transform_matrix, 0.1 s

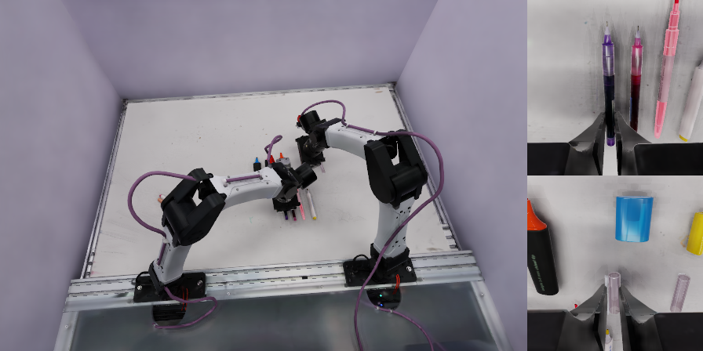R 366 -136 22, 27 17 -95, 13 -98 -14, 13. L 219 -49 26, 33 -3 -95, 8 -99 6, 9. Camera -137 27 889, 48 -2 -87, -7 -100 -2
right matrix: 0.955 0.128 0.269 0.366 0.084 -0.982 0.167 -0.136 0.286 -0.137 -0.948 0.022; gripper: 0.013
left matrix: 0.942 0.083 0.325 0.219 0.096 -0.995 -0.027 -0.049 0.321 0.057 -0.945 0.026; gripper: 0.009

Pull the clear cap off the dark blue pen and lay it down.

right matrix: 0.940 0.134 0.313 0.373 0.084 -0.982 0.167 -0.144 0.330 -0.131 -0.935 0.026; gripper: 0.000
left matrix: 0.940 0.108 0.325 0.214 0.097 -0.994 0.051 -0.036 0.328 -0.016 -0.944 0.010; gripper: 0.000
